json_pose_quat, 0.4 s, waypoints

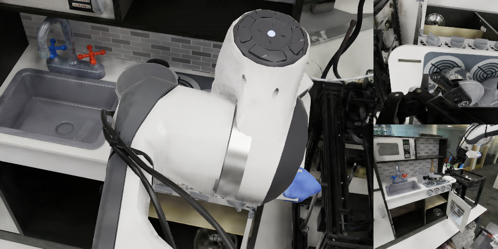R 527 -52 158, 31 7 -95, 2 100 8, 88. Camera 63 -29 776, 64 6 -76, 8 -100 0
{"arm": {"position": [0.527, -0.052, 0.158], "rotation": [0.155, 0.014, 0.987, 0.038], "gripper": 0.088}}

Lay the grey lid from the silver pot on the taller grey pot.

{"arm": {"position": [0.603, -0.055, 0.170], "rotation": [0.217, -0.015, 0.976, 0.004]}}
